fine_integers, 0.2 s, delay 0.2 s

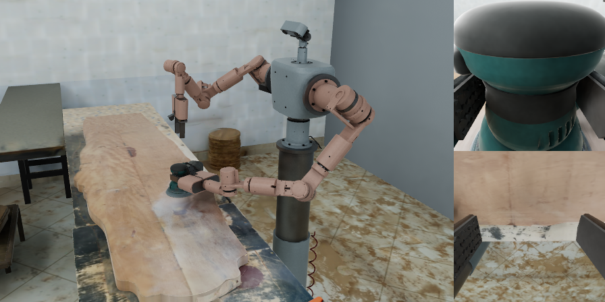R 434 -414 202, 4 0 -100, 1 -100 0, 82. L 524 -90 116, 39 -92 -10, -92 -39 0, 65. Camera 949 1673 886, -32 -88 -34, -94 34 0
43351,-41394,20221,-31361,-98,-626,8170,52369,-9004,11560,15798,-10505,14348,6457

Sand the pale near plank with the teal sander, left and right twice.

43350,-41392,20221,-31362,-95,-624,8170,52075,-11484,11554,15837,-10505,14340,2416
